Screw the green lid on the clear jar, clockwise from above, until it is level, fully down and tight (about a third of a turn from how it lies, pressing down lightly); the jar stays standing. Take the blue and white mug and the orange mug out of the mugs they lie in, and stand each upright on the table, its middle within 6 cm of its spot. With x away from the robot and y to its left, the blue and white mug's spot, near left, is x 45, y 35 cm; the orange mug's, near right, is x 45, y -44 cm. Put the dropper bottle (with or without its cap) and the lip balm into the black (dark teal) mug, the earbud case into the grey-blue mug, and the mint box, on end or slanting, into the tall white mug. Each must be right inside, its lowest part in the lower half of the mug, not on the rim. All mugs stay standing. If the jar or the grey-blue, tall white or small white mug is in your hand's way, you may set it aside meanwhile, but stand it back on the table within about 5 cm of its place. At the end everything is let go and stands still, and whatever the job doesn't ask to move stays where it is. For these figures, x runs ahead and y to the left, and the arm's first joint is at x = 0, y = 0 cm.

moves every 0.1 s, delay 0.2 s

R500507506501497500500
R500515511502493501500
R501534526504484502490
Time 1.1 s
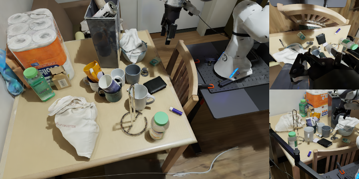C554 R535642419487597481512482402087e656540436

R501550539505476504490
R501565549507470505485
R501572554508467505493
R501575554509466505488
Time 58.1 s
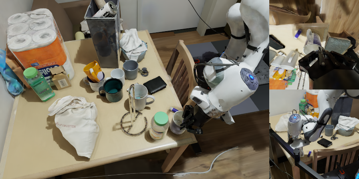C554 R548682322463593498518505402009e614547400

R499505495498497499490
R499503495498497500490
R499502495498498500490
R500502495
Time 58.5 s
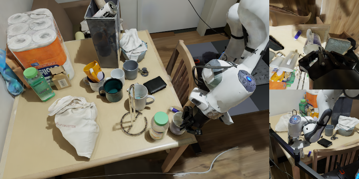C554 R548685322464593498519505402009e613548399

R500503496498499499522
R500503497499499499522
R500502499500499499522
R500502500500499499512
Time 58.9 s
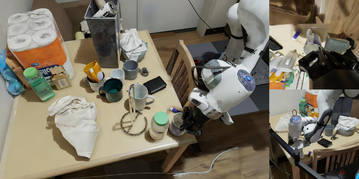C554 R548685321464593496520503402014e613548399

R501503501
R501503501
R501503501
R500502501
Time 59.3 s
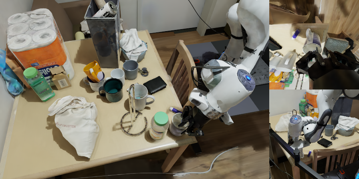C554 R548684320464593495521503402032e613548399

hold
hold
hold
hold
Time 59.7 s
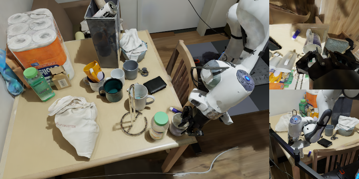C554 R548685320464593495521503402032e613548398

hold
hold
hold
hold
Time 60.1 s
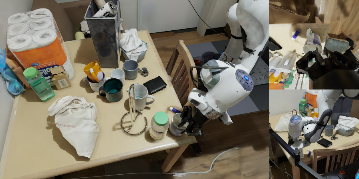C554 R547685321464593495521503402032e613548399

R503492500
R504484500
R505468501501499500500
R505453503502497500500
R499443506504489498500
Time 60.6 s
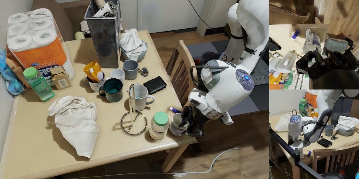C554 R548684320466594494521502402032e613548399

R497452509505488498500
R492452511507481496500
R494467512506485497500
R488468510508479495500
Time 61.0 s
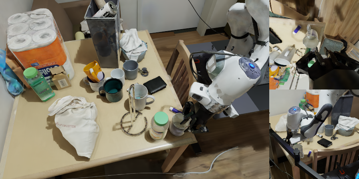C554 R547671318469595492531502405032e618544405

R489474509507481495500
R482470507509474493500
R485474506507478494500
R476475507509471491509
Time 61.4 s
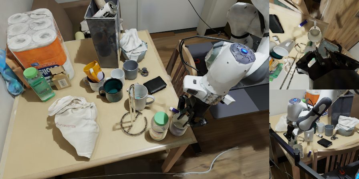C554 R543663320475596491550505413032e620543408

R469477508510464489509
R462486509511460487520
R456495507511460487513
R461511504510467489524
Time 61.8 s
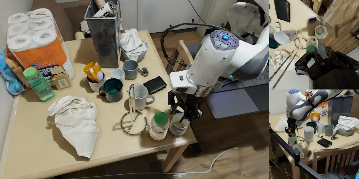C554 R537655323486599493574506433042e618543408

R468522501508474490515
R481526498506484493533
R490524497504491495524
R496514498503496497515
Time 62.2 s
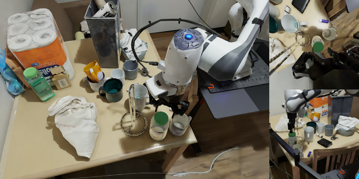C554 R526657327497600498592502462067e609547405

R499504499502498498506
R500498500
R500495501
R501496502
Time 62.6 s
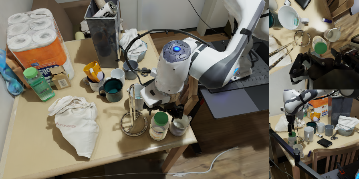C554 R524663326500600499595500468087e604551402

R501497503
R501497502
R501498502
hold
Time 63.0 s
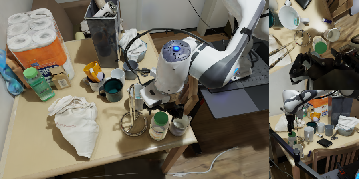C554 R524662326501600500595499468087e604551402

hold
hold
hold
R500507500
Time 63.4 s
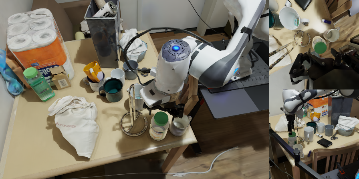C554 R524661326501600500595499468087e604551402

R501513500
R501518500
R501522500
R500517499
R499512499
R499507499
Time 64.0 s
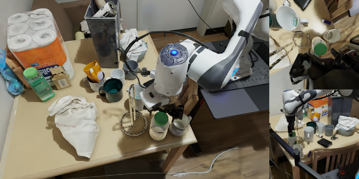C554 R525665326503600501595498468087e602552401

R499504499499501503500
R499503499499501503460
R500503500500501503460
R500502501500500502460
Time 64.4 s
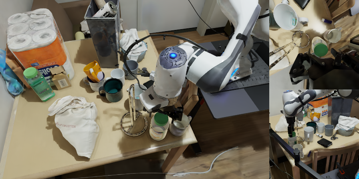C554 R524667326503600501595498468085e602552400

R500500502501500502460
R500498502501500501460
R501498502501500501460
R501498502500500500460
